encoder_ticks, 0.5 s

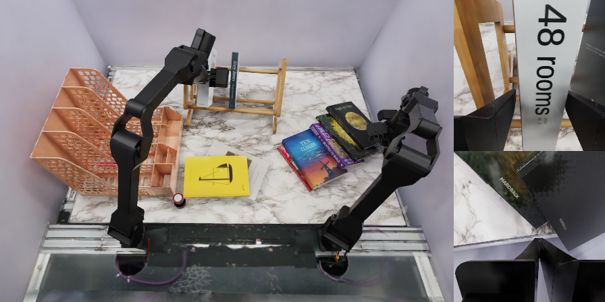R joints -33 112 85 -54 5 -118, 325 -542 66, 8 -16 -98, 99 -10 9, 0. L joints -26 120 117 -53 -11 -16, 497 105 196, 59 -6 -81, -11 -99 0, 47. Camera -169 17 853, 50 0 -87, 1 -100 1
1667,3323,3012,1435,2106,704,0,1757,3417,3384,1450,1918,1866,47

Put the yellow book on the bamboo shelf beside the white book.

1667,3323,3012,1435,2106,704,0,1658,3215,3161,1425,1886,1566,61
